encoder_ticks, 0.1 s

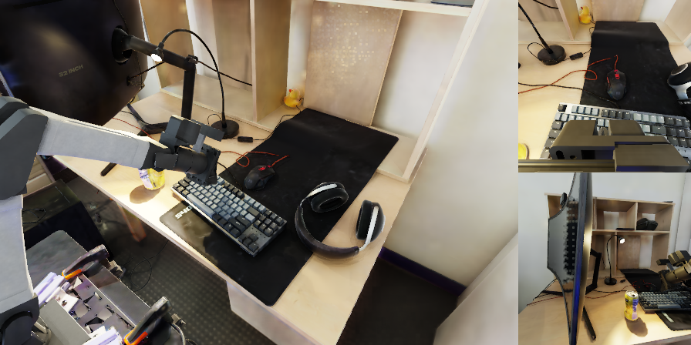R joints -2 112 71 0 0 0, 499 -21 81, 75 -3 -66, -4 -100 0, 0. Camera 84 -471 621, 62 44 -65, 56 -83 -2
2020,3327,2858,2049,2046,2048,0

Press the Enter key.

1991,3287,2861,2039,2044,2050,0
